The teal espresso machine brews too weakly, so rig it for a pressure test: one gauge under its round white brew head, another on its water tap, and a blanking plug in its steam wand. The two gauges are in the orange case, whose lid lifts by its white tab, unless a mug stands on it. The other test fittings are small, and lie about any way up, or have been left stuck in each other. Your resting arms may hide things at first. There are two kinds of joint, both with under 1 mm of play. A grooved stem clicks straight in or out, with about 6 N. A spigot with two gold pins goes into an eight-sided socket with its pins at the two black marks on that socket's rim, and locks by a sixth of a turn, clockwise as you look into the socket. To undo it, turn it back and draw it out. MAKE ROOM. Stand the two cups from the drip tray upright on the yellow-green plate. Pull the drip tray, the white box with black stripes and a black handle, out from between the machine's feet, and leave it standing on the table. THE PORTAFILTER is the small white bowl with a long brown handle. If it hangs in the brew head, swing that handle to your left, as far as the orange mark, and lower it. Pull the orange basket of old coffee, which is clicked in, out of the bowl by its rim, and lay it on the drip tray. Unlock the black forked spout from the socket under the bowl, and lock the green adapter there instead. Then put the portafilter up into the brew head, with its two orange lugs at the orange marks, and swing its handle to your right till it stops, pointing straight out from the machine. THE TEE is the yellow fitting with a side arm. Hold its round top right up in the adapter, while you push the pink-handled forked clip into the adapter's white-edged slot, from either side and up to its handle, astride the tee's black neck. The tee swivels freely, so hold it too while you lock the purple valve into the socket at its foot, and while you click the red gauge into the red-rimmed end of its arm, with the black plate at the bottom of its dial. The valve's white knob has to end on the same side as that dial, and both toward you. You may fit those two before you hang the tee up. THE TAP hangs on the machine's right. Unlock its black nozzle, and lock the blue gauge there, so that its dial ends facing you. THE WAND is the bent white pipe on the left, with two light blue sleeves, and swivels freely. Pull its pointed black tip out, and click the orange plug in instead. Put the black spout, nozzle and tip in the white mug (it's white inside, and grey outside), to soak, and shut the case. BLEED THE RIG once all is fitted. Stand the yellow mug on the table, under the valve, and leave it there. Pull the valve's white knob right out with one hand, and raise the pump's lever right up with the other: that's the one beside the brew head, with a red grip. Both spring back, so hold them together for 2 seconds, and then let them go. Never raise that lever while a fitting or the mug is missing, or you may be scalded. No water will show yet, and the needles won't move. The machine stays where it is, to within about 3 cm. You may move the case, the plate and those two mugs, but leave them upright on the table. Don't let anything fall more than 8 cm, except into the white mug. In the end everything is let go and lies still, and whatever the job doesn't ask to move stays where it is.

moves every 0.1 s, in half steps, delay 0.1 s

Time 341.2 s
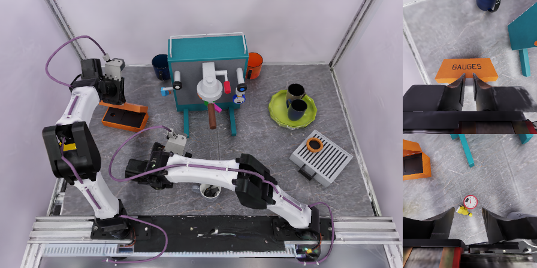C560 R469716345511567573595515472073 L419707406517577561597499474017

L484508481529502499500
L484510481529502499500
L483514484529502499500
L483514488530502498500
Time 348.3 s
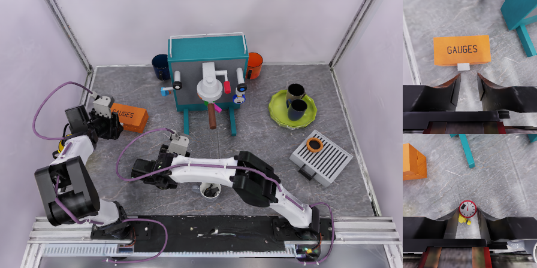C560 R470722348508565575596516476045 L417716381528561574594497467040

R486392471518436504490 L631400435511576490500
R499402462519424502490 L631394435514580488500
R496406460520418504490 L631396430515580486500
R489420465516420505490 L631402423516580483500
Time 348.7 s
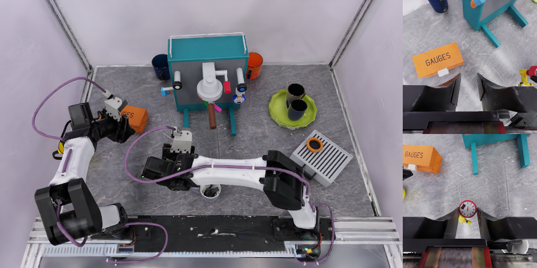C560 R475708345490560579599514502045 L434704373552557564579496439040

R488434468515422504490 L632404420515580481500
R487442469513418503490 L631406417517578480500
R487446470512416501490 L627406414516574479500
R492444470512408501490 L623410410516570479500
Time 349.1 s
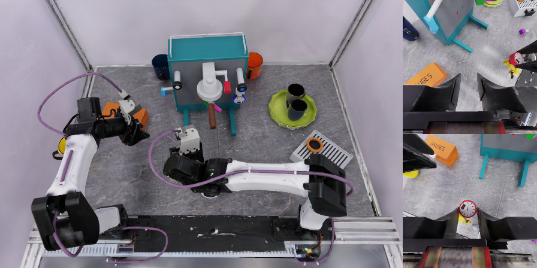C560 R481700340465556575593511535045 L452694363575550543552495415040

R493438472514402502490 L619412407515566477500
R498434470516392505490 L611418409515560477500
R500432469518384504490 L602426413513554478500
R498432474519386506490 L583434425513542480500
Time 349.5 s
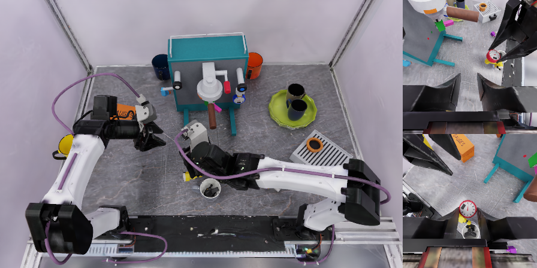C560 R486694338444555562577506563045 L467687353587544523527497404040

R496434475518388509490 L571442436511534481500
R491446473517396507490 L554450451510526484500
R490454471513402504490 L546458457506522486500
R485448470513408507490 L530472470504516489500
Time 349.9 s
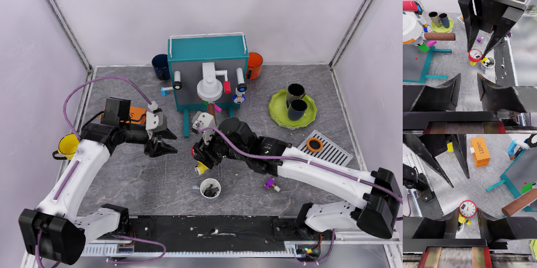C560 R492686341424551539546501589045 L478681344592538508508501400040

R480438474512412510490 L517478476500512491500
R479446475511414508490 L507482483500508491500
R480460474507414505490 L505482484501506493500
R481468471506416504490 L505482484501506493500
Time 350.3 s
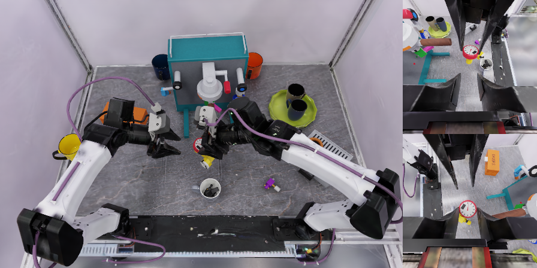C560 R494678341415550513511493599045 L481680342593536504504502400040

R482468469505418506490 L505482484501506493500
R481466467504424507490 L506484486501506493500
R481468467502428508490 L504486487499506494500
R479472466500432509490 L504490489500504496500
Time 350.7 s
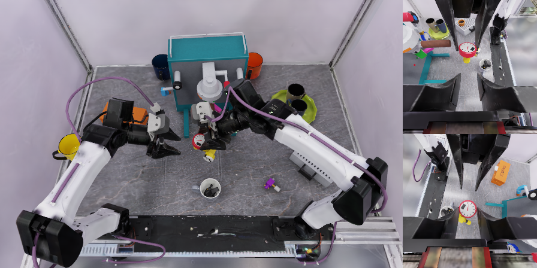C560 R494674342415552494485488598045 L481679341593535504503502400040

R478476464497436508490 L504494494
R471478470496448509490 L503498496
R467476479495456512490
R471482479491468513490
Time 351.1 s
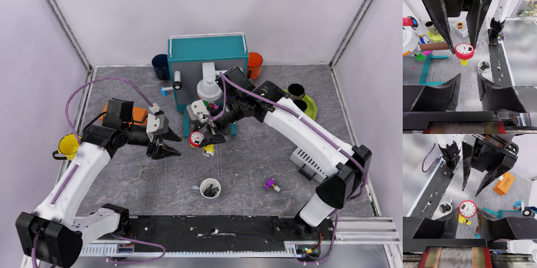C560 R492670342420555476461483590045 L481678340594533502501502400040

R476486479488476513490
R481492476486482512490
R479490477486484512490
R479488479487484513490
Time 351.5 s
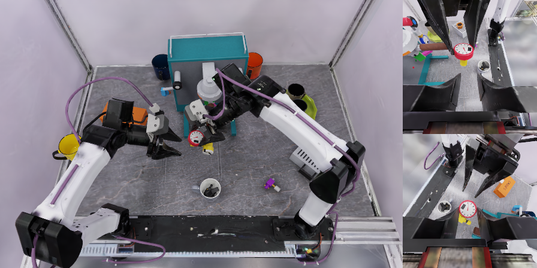C560 R492669342422556472456481588045 L482678339594533502501502400040

R478488482485486514490
R480488483487486513490
R485488483487490511490
R489486483491492509490
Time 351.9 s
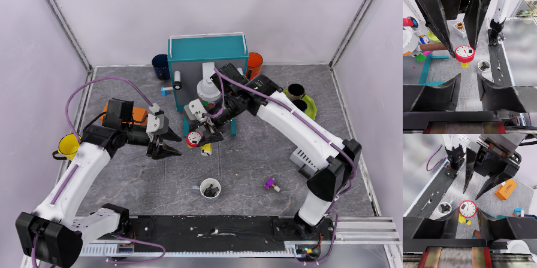C560 R490670341422554469454483587045 L482678340594533502501502400040

R493486486493494508490
R497488490496496506490
R499494494
hold
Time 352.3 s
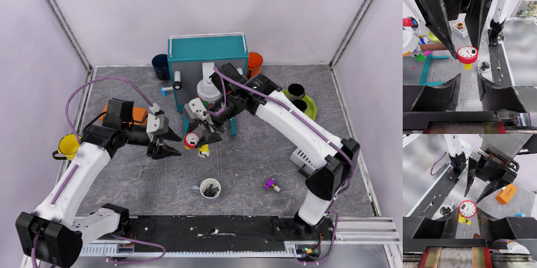C560 R489668339421549464451484586045 L482678340594533502501502400040

hold
hold
hold
L509502504501500502494
L521502510502502504494
